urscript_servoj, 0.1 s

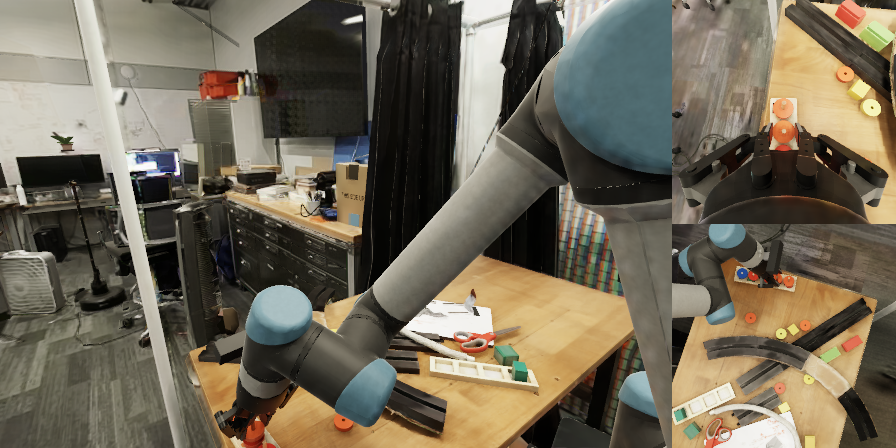R joints -153 -70 123 -166 -102 26, 469 333 52, 43 -1 -90, -3 -100 0, 34. Camera 17 527 516, 73 -63 -25, -66 -75 -3
servoj([-2.6661, -1.2207, 2.1408, -2.8903, -1.7866, 0.4597])
rq_move(154)

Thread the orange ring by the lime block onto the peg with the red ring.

servoj([-2.6668, -1.2183, 2.1456, -2.8968, -1.7866, 0.4592])
rq_move(200)
